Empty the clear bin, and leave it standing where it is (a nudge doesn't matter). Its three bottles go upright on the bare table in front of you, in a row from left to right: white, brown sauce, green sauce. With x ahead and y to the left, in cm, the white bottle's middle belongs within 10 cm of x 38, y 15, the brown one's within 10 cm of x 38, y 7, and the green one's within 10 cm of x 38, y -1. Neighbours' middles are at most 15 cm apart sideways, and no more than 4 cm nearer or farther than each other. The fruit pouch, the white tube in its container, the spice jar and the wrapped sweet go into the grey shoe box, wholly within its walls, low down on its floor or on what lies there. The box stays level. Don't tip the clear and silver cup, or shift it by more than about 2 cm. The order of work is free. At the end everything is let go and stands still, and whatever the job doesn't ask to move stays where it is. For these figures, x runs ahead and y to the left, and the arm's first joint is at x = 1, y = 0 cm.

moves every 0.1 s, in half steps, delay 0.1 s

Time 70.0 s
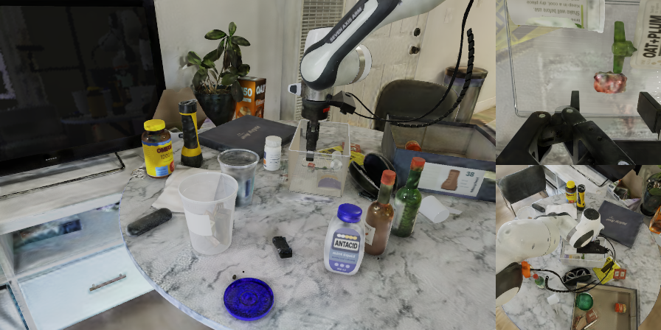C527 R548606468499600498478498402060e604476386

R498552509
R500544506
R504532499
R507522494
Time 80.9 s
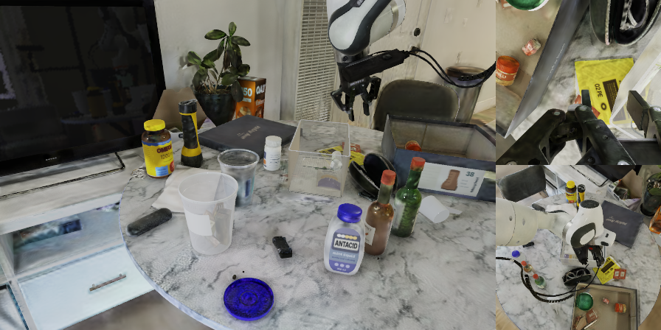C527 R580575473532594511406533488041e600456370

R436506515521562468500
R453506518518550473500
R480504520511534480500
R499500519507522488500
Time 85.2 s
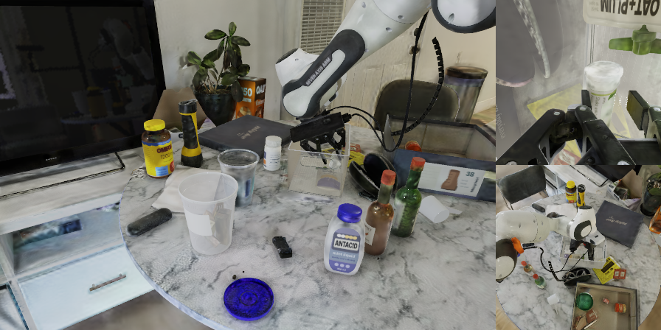C527 R567611475545589508413542526041e587491378

R489512499508498521500
R495510489505498517500
R496508486503498512460
R499508488502498508460
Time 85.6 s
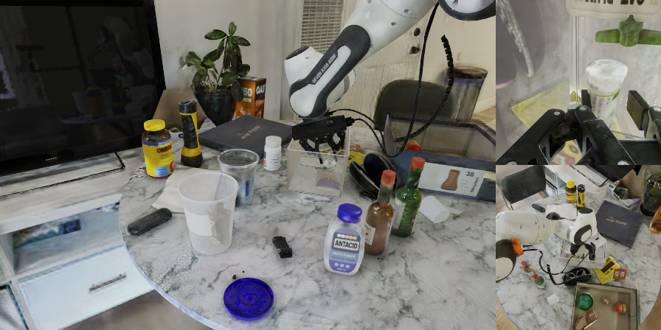C527 R565612476536592511409532527039e588488378

R500508492502498506463
R501506496501498504472
R501506496501498504472
R501506496501498502472
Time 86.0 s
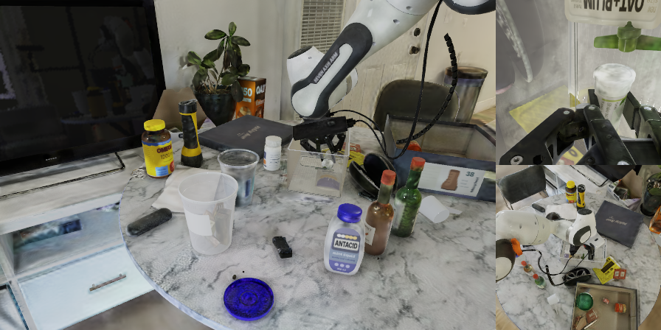C527 R565612475535593512409530528028e588486378

R501506498
R501506498
R501506498
R501506498
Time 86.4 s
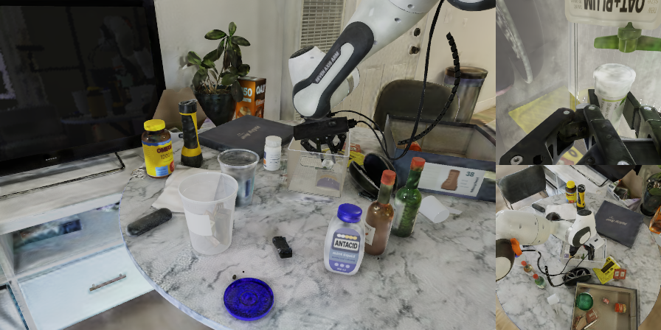C527 R565612475533593512408529528028e588485378

R504484491
R505464486
R506422484
R505380486
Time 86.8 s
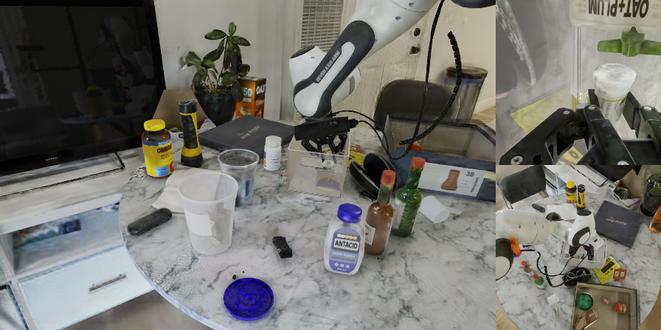C527 R565611474533594511408530527028e589483377

R502340493
R507316496
R513322493
R516336492
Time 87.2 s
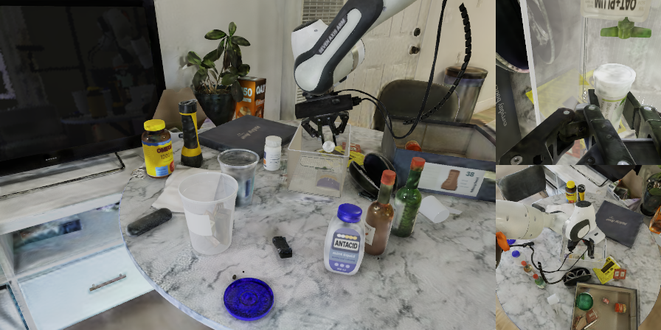C527 R563594474531594512407527527028e590472374

R518374491500500494490
R521404494500500492490
R522438496499500490490
R521460501501500489490
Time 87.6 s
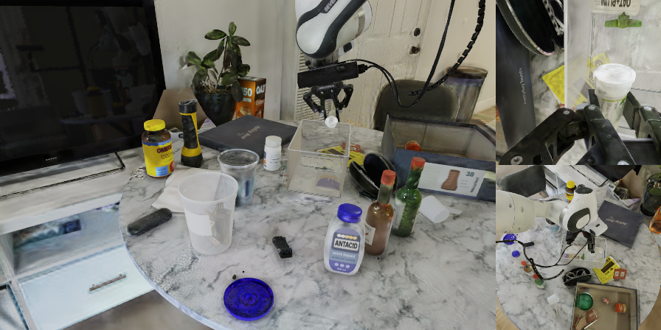C527 R563577472529595512407525526028e593462369

R519474503501500489490
R518478506501500489490
R517476508503500489490
R515474511504500491490
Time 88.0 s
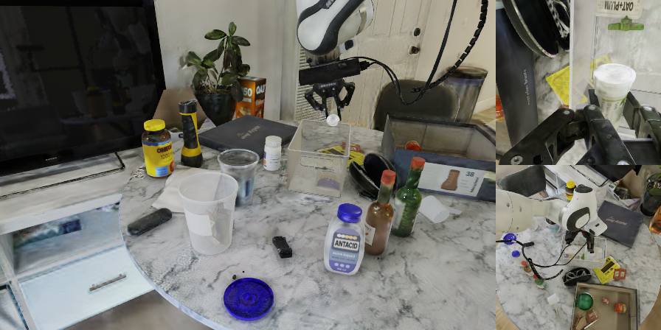C527 R564576471530595511407526526028e594460369

R513474509504502491490
R506480507503502495490
R502488506
R497496505
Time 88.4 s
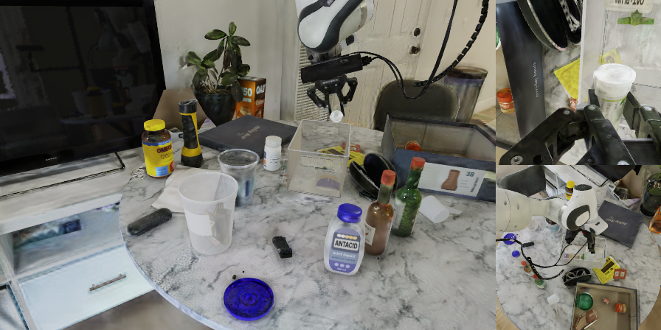C527 R566573472533594512408529526028e594460368

R499502504
R499504502
R499504502
R499504502
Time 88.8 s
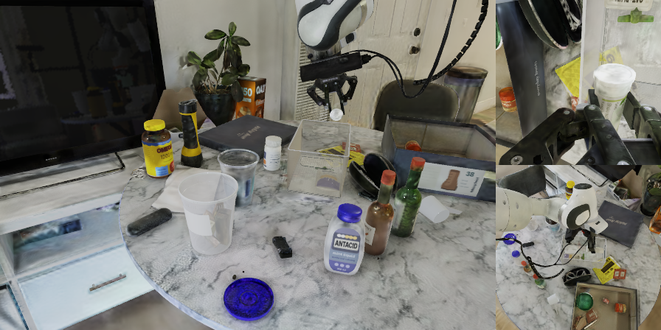C527 R566572472533593512408529527028e594459368

R499504502
R499504502
R499504502
R499504502
R499504502
R499504502
R499502502
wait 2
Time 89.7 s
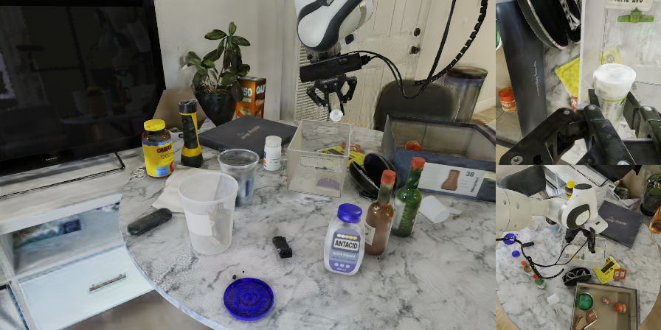C527 R565573472534593512408530527028e594460368

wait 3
R525500500501500502490
R549500499502500506490
R601500498503500512490
R644500496505500517490
R674494486504498524490
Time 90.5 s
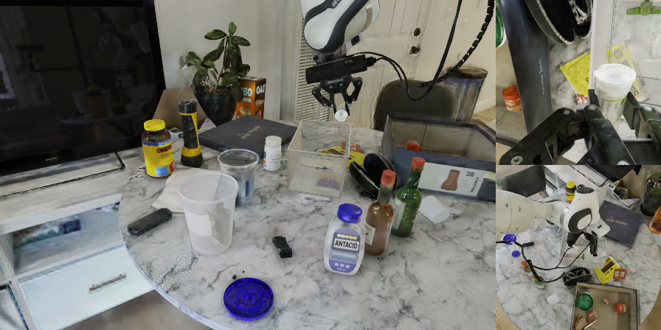C527 R572574475533593513408528529028e596458369

R688488476503498526490
R685484466503496528490
R678482460504496530490
R666484456506496531490
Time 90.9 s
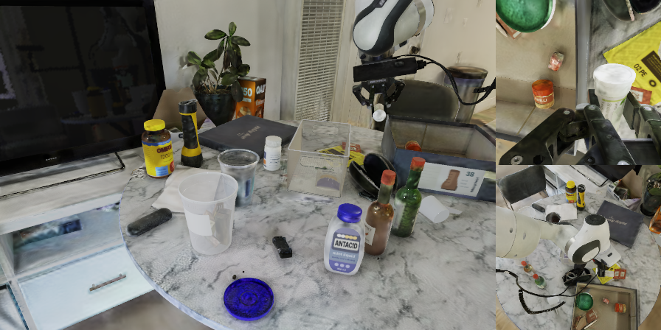C527 R601574477526595515407521530028e607450369

R663486457506498531490
R652512464508498529490
R641534471508498529490
R598584481508496523490
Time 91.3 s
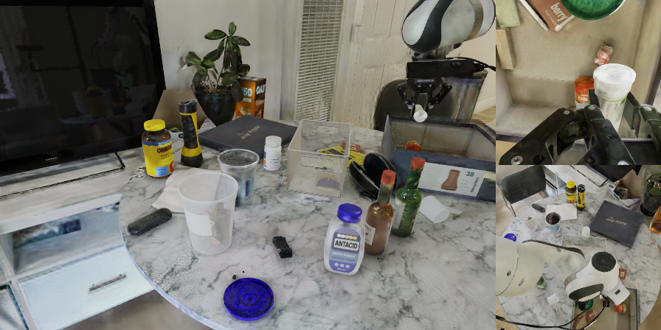C527 R628575475515598516405509531028e620444370

R559624489508496514490
R521650492506496509490
R497666497505496505490
R490642503505498503490
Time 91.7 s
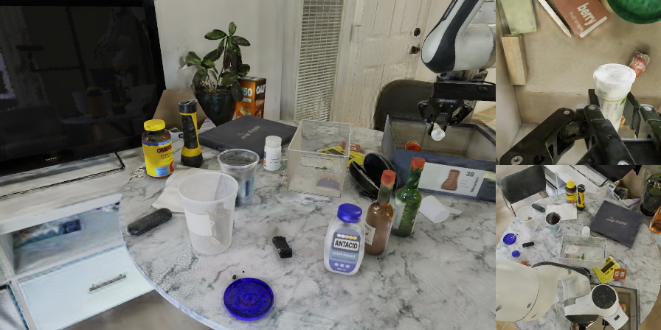C527 R640591472508598517405502531028e627449377

R495612512507498502490
R503574518507498502490
R506546517507500502490
R507524513507500502490
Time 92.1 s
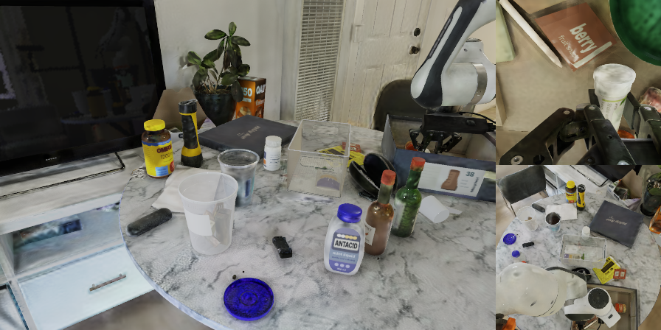C527 R638609471508598517405502530028e626460386

R508514506507500502490
R505504503507498502516
R505500503507498502516
R505498503507498502516
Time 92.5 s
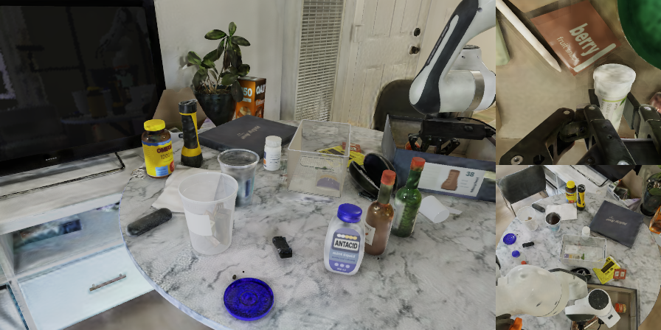C527 R638612472508598517405502530032e626463388

R505496503507500502507
R504498501505500503500
R504498501
R506498498
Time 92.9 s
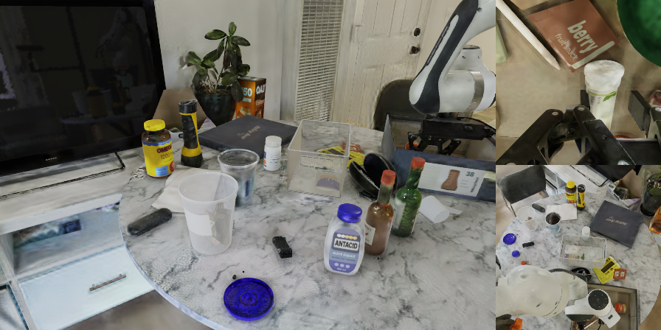C527 R638612473507598518405501530044e627463388

R505500497
R502500493
R500500494
R498498494
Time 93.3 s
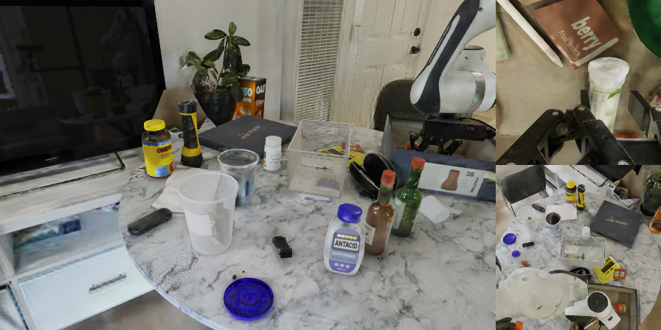C527 R639612473506598520405500530043e628463388

R499498496
hold
hold
R500496500
R500496500
R500496500
R500496500
R500496500
R500496500
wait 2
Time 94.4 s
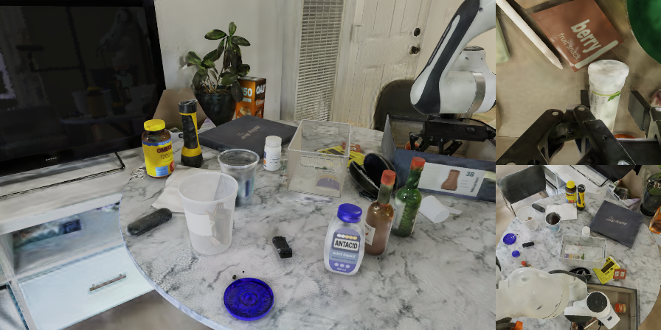C527 R639612473506598520405500530043e628463388

hold
R499478496
R499456496
R501410496
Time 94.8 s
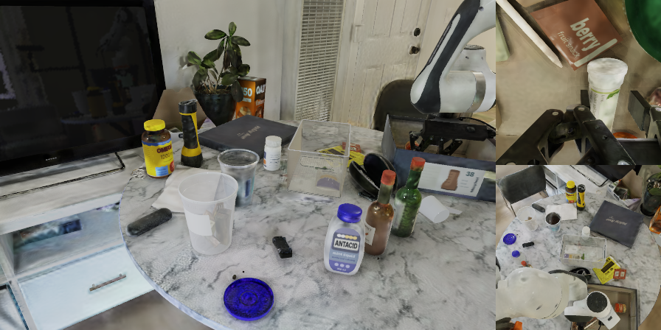C527 R639611473506598520405500530043e628462387

R500372494
R499342488
R494326483
R462338475491498498500
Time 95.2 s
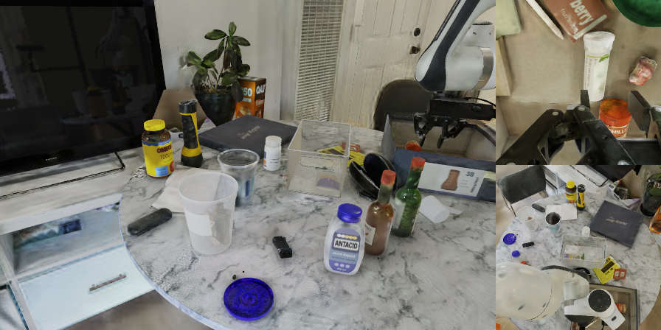C527 R639595475506597522405499530043e627452380

R434354468489498497500
R393410464486498495513
R364458463486498495513
R348498465484498494509
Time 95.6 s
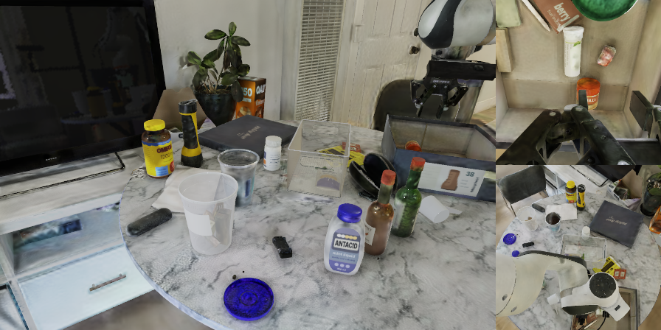C527 R628573473504598519404499528052e625441368

R346520472483498492500
R348524482483498490500
R350524496485498489500
R350526502487498489500
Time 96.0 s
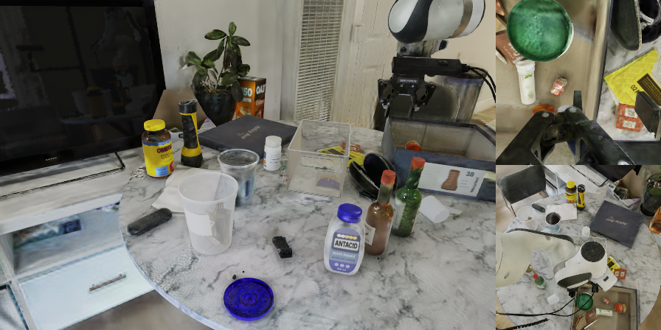C527 R603574465503599512403500525056e618440365

R347530507487498489500
R347532507486498487500
R345532508486498487500
R358530510488498487500
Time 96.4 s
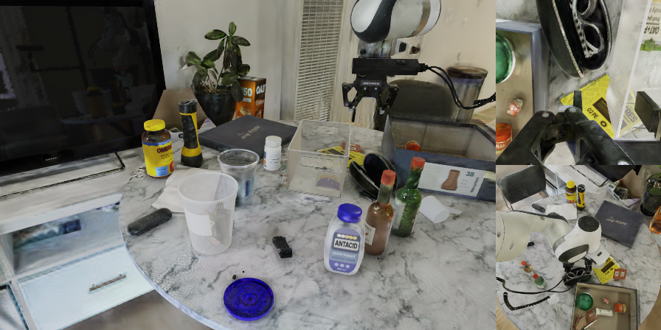C527 R579575462504600505402503521056e610445366

R373530513489498488500
R405528517493500487500
R431526520493502489500
R462522522497502490500
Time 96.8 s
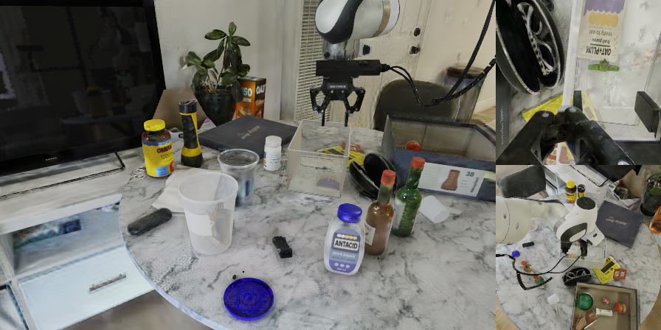C527 R559578460505600500402505518056e603452368

R483518521497504490500
R494514518498504492500
R498510515498504492500
R499510513500504492500
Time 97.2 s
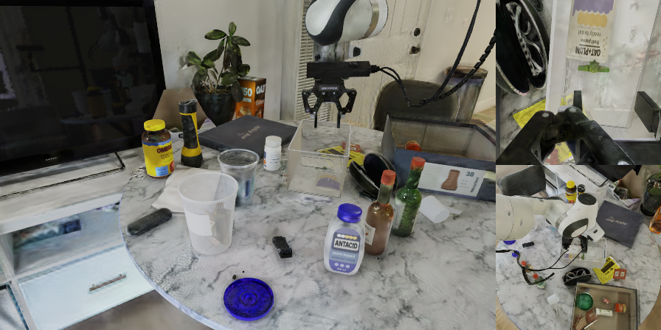C527 R556579461506600499402506518056e600455369

R501510512500504492500
R501510512500504494500
R501508512
R501504510
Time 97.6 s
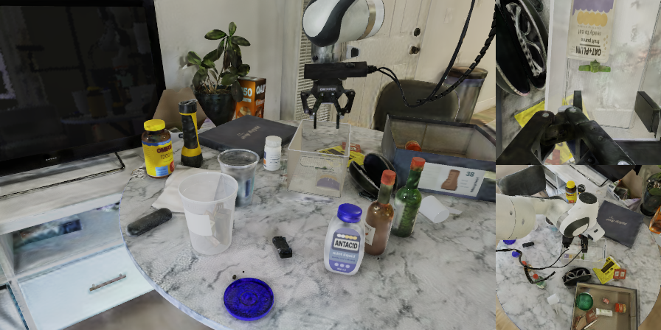C527 R556580462508600498402508519056e600456370

R502500506
R503496503
R502496499
R501496498
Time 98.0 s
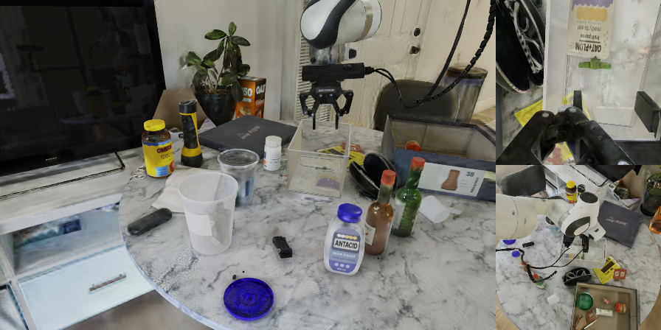C527 R556580463509600498402509520056e599458371

R501498496
R501498496
R501498496
R501498496
R501498496
R501498496
R501498496
R501498496
R501498496
R501498496
R501498496
R501498496
R501498496
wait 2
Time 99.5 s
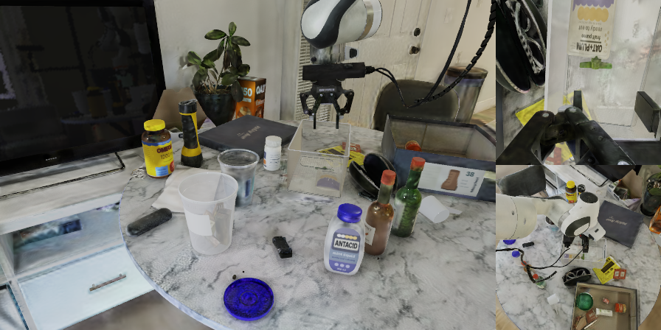C527 R556580463509600498403510520056e599457371

hold
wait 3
R495526505
R494550510
R492582519
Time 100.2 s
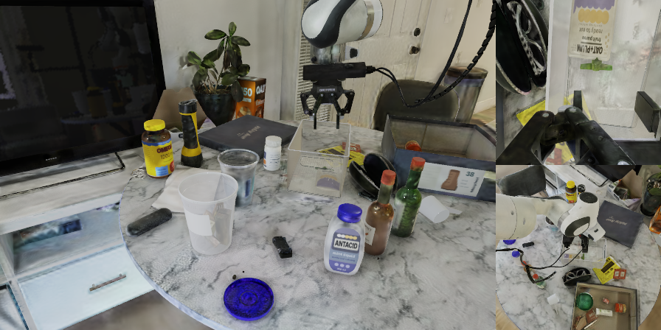C527 R556580462509600498403510520056e599458371

R489610528502502501500
R487622530
R488624532
R487612530503504503500
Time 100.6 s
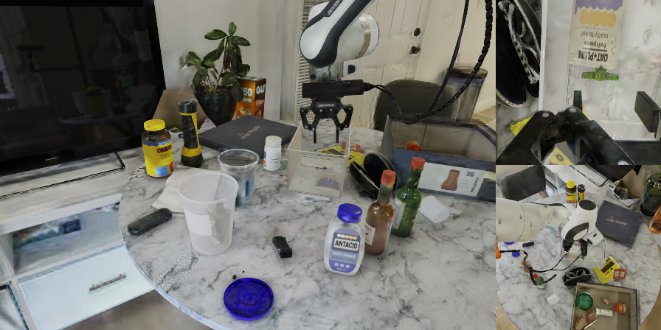C527 R557592461511599497403511519056e597463374

R487600528503506505500
R485586529503506505500
R484580527503506505500
R484568525503504505500
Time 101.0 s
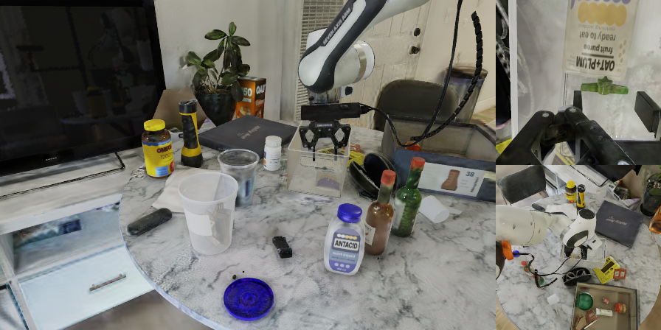C527 R558605462512599497403512519056e595471377

R485560522503504505500
R488550516503506505500
R492540510502506506500
R493530512502506506460
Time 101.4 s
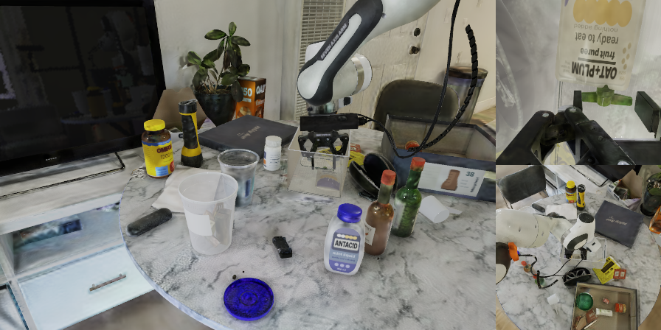C527 R557612461512599497403512519056e594475378

R493524514502506506460
R494520516503506505460
R495522514502504506460
R498526509501504504468
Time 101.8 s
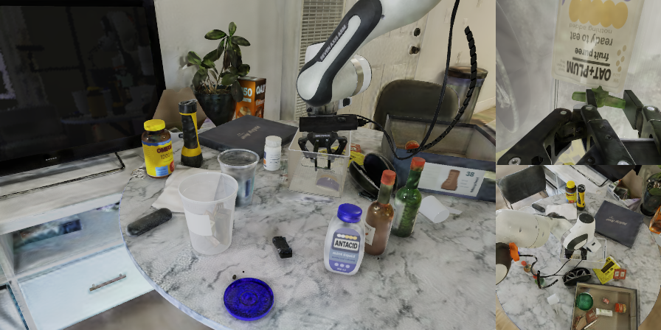C527 R557612462511599498403511520031e594476379

R498526509501504504470
R498524509501504504470
R498524507501502504470
R498524507
